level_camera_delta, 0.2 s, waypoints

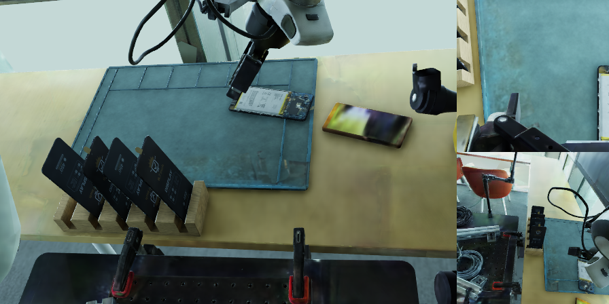R -91 570 643, -53 84 6, 28 11 95, 88. Camera 714, -14 75 64, 98 19 0

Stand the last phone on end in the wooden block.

R521533522506500513500
